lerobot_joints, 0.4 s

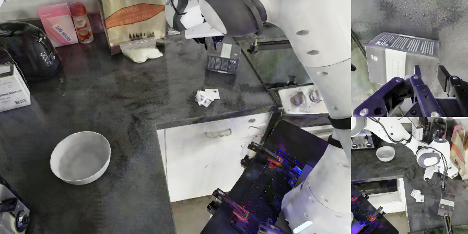R joints 16 43 -50 -108 20 142 21, 543 -372 117, -8 -31 -95, 87 44 -22, 31. Camera 115 420 715, 40 -52 -75, -80 -61 0
{"j1.pos": 15.9, "j2.pos": 43.2, "j3.pos": -49.7, "j4.pos": -108.1, "j5.pos": 20.3, "j6.pos": 142.2, "j7.pos": 20.9, "grip.pos": 35}

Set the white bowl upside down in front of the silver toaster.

{"j1.pos": 27.0, "j2.pos": 34.5, "j3.pos": -52.4, "j4.pos": -121.4, "j5.pos": 14.8, "j6.pos": 149.1, "j7.pos": 17.9, "grip.pos": 45}
